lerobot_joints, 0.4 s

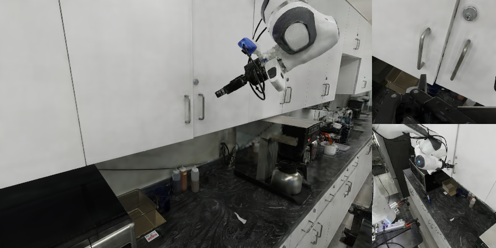R joints 1 -9 -1 -139 123 160 34, 597 6 644, 84 28 -46, 39 -91 16, 88. Camera 147 513 685, 77 -59 -23, -61 -79 -2
{"j1.pos": 0.6, "j2.pos": -8.7, "j3.pos": -0.5, "j4.pos": -139.4, "j5.pos": 123.4, "j6.pos": 160.3, "j7.pos": 34.2, "grip.pos": 100}

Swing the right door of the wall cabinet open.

{"j1.pos": 0.7, "j2.pos": -7.3, "j3.pos": 0.1, "j4.pos": -137.7, "j5.pos": 132.8, "j6.pos": 164.9, "j7.pos": 38.5, "grip.pos": 100}
